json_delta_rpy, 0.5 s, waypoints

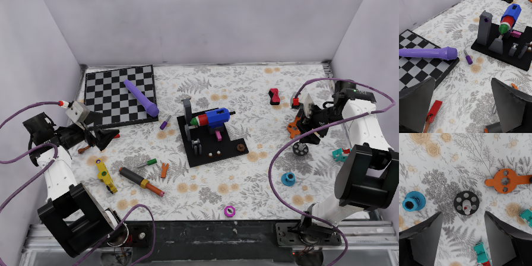R 308 -318 142, 27 48 -83, 88 -47 1, 57. L 303 328 226, 70 -70 -15, -71 -70 -3, 80. Camera -181 24 963, 51 2 -86, 0 -100 -2

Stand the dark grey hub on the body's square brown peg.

{"right": {"position": {"x": -1.1, "y": -16.2, "z": -45.3}, "rotation": {"roll": -28.6, "pitch": 14.4, "yaw": 11.2}, "grip": 0.60}, "left": {"position": {"x": -4.0, "y": -6.5, "z": 9.6}, "rotation": {"roll": -4.4, "pitch": -0.6, "yaw": -3.6}, "grip": 0.86}}
